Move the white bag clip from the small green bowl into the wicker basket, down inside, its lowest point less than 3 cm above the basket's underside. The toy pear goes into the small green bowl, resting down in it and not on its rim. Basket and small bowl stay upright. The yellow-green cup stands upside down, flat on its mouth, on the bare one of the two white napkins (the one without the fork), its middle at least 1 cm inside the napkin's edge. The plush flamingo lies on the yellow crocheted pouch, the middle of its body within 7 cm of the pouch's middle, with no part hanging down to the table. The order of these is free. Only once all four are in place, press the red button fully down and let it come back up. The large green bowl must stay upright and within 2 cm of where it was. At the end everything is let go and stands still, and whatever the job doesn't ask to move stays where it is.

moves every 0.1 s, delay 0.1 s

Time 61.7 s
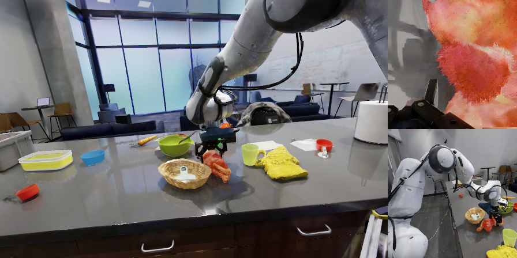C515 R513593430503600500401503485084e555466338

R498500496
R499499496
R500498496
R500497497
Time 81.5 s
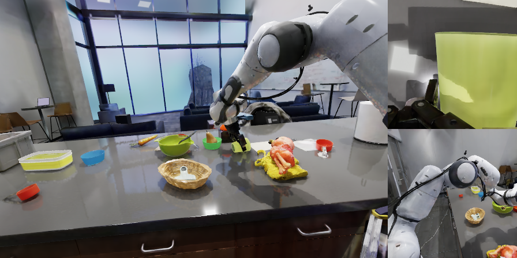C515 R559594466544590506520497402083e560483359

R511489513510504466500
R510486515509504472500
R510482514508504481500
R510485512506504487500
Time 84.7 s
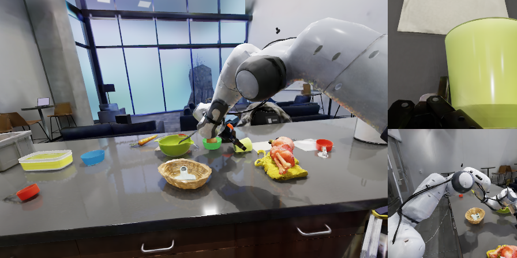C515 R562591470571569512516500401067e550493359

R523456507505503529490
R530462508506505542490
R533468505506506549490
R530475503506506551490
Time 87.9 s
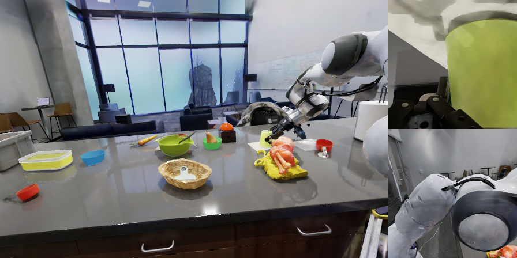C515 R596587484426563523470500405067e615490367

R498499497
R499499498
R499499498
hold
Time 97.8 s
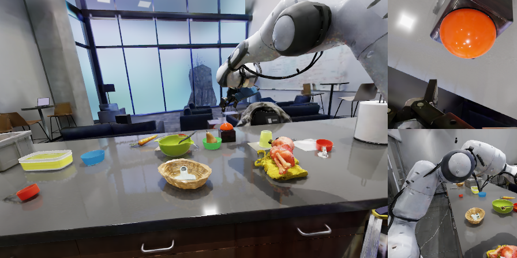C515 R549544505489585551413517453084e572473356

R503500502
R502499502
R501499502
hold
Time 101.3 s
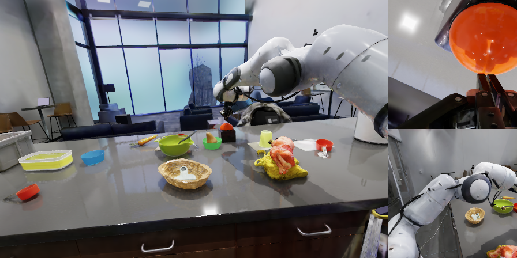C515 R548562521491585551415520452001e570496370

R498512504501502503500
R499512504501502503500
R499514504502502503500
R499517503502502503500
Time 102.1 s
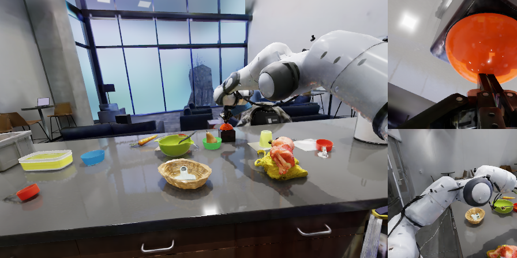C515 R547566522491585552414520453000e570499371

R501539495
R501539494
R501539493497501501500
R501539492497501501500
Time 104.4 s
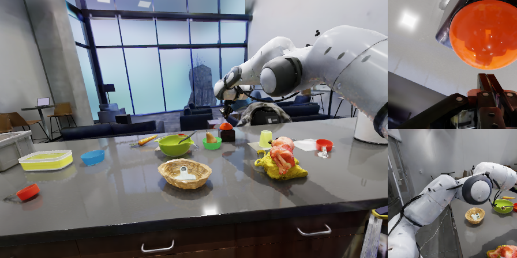C515 R548559522490585552413519453000e571496370

R499500497
R499501498
hold
hold
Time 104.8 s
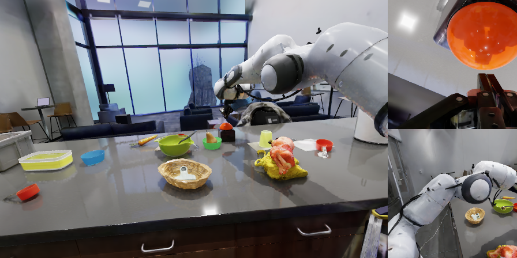C515 R547559521490585551413518453000e571495370

hold
R502489494501500500540
R503478487501500500540
R505465478501500500540
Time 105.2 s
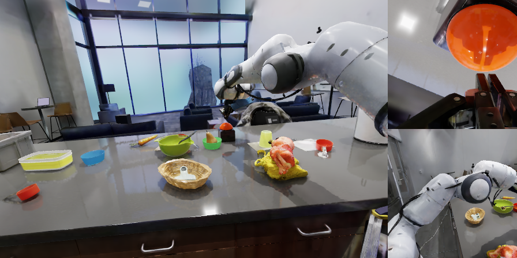C515 R548558520490585551413518453007e571493369

R505457472501500500540
R504461472501500500540
R504469474501500499540
R504484482501500499540
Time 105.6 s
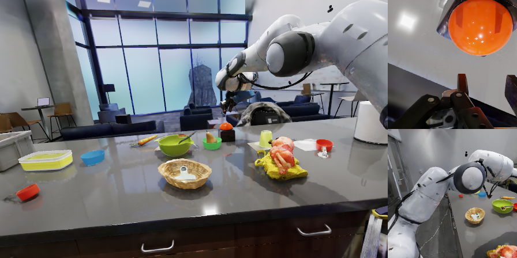C515 R549547514489585551413517454040e572483364

R504494490501500499539
R504501497501500499531
R503502501502500498523
R502501503502500498515
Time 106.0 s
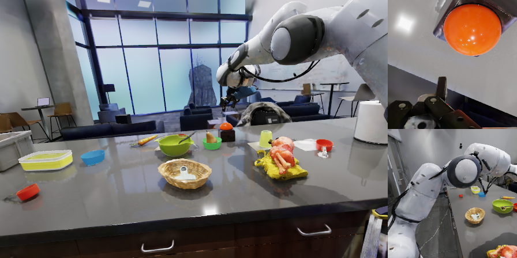C515 R549544510489586550413516453073e573478360

R502499504503500499506
R502498505
R502498504
R501499503
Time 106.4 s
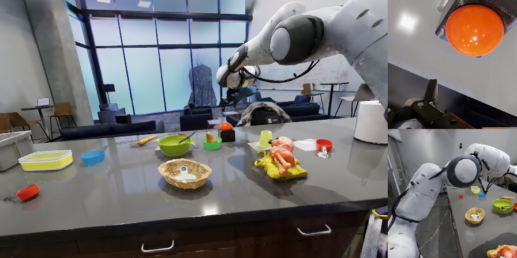C515 R549544510490585551413518454084e573478360

hold
hold
hold
hold
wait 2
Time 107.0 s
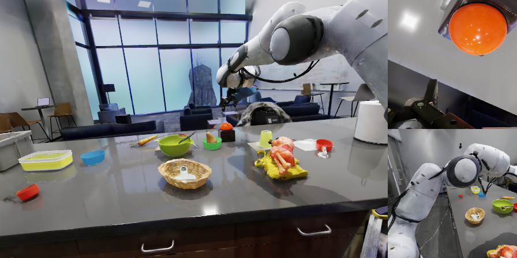C515 R550544510490585552413519454084e572478360

hold
hold
hold
hold
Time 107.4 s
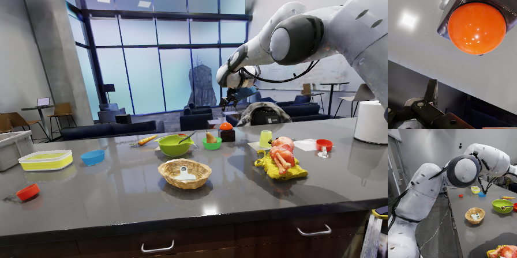C515 R550544510490585552413518454084e572478360

hold
hold
hold
hold
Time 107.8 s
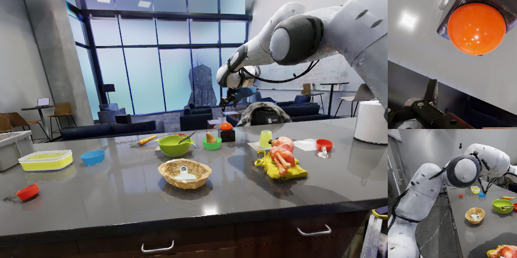C515 R550544510490585552413518454084e572478360

hold
hold
hold
hold
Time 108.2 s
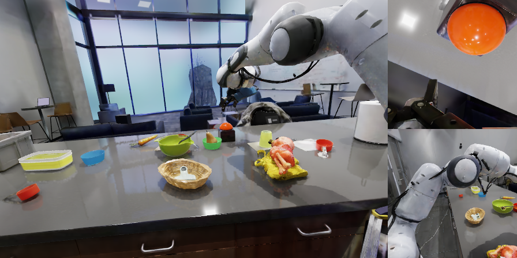C515 R550544510490585552413518454084e572478360

done
